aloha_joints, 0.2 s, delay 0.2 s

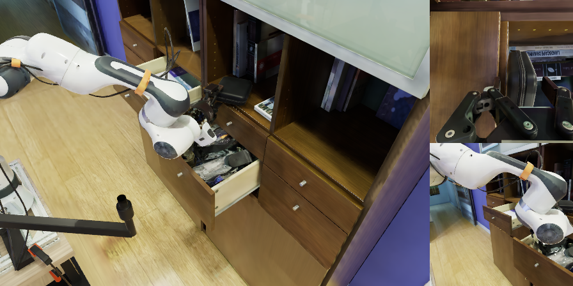R joints -28 28 -13 -97 107 112 -34, 725 -327 375, 92 38 -9, 9 3 100, 66. Camera 102 -1038 1056, 47 55 -69, 76 -64 0
[-0.492, 0.491, -0.225, -1.690, 1.867, 1.954, -0.601, 0.75]

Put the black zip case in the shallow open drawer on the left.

[-0.492, 0.486, -0.225, -1.697, 1.868, 1.955, -0.603, 0.08]
